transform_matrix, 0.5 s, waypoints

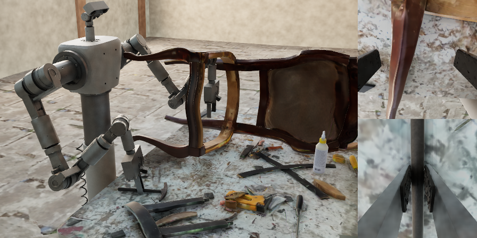R 371 -283 14, 20 5 -98, 23 -97 0, 15. L 483 430 143, 1 1 -100, 0 -100 -1, 94. Camera 1027 -1615 874, -32 88 -34, 94 34 0
right matrix: 0.952 0.229 0.202 0.371 0.224 -0.973 0.049 -0.283 0.208 -0.001 -0.978 0.014; gripper: 0.015
left matrix: 1.000 0.002 0.014 0.483 0.002 -1.000 0.010 0.430 0.014 -0.010 -1.000 0.143; gripper: 0.094

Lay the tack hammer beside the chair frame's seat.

right matrix: 0.953 0.230 0.199 0.371 0.224 -0.973 0.051 -0.283 0.206 -0.003 -0.979 0.033; gripper: 0.000
left matrix: 1.000 0.001 0.014 0.483 0.001 -1.000 0.010 0.430 0.014 -0.010 -1.000 0.143
